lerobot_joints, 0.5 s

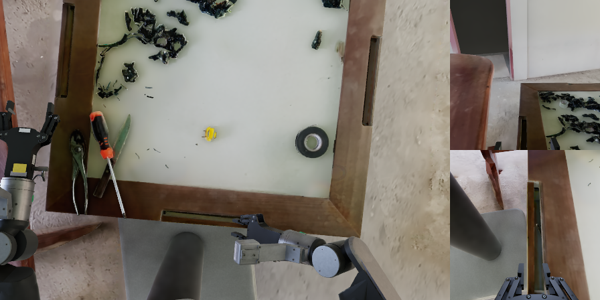R joints -55 53 10 -123 3 4 49, 168 -172 38, 13 66 -74, 98 -19 0, 24. L joints 21 9 0 -120 -7 23 -6, 472 216 188, 96 -14 -25, -14 -99 0, 70. Camera 379 -132 965, -3 -3 -100, -9 -100 3
{"right_j1.pos": -54.8, "right_j2.pos": 52.7, "right_j3.pos": 9.5, "right_j4.pos": -122.5, "right_j5.pos": 2.7, "right_j6.pos": 4.0, "right_j7.pos": 48.7, "right_grip.pos": 35, "left_j1.pos": 20.8, "left_j2.pos": 9.1, "left_j3.pos": -0.2, "left_j4.pos": -120.3, "left_j5.pos": -7.1, "left_j6.pos": 23.1, "left_j7.pos": -5.7, "left_grip.pos": 100}

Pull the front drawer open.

{"right_j1.pos": -55.8, "right_j2.pos": 52.6, "right_j3.pos": 9.5, "right_j4.pos": -122.6, "right_j5.pos": 2.3, "right_j6.pos": 3.4, "right_j7.pos": 48.6, "right_grip.pos": 35, "left_j1.pos": 20.8, "left_j2.pos": 9.1, "left_j3.pos": -0.2, "left_j4.pos": -120.3, "left_j5.pos": -7.1, "left_j6.pos": 23.1, "left_j7.pos": -5.7, "left_grip.pos": 100}
